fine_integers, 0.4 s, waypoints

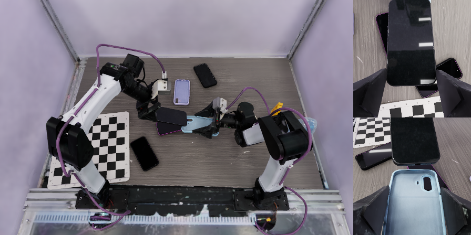R 284 -63 116, 11 99 -2, 99 -11 -2, 75. L 293 94 195, -5 -67 -74, -100 -2 9, 72. Camera -175 -8 956, 50 3 -87, 1 -100 -2
28376,-6345,11635,-13160,-11508,-12700,7489,29284,9353,19503,18178,-17207,6102,7154

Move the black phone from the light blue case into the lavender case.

27864,-7439,11054,-16454,-9489,-15013,3464,32629,7572,19796,19522,-15269,8577,5536
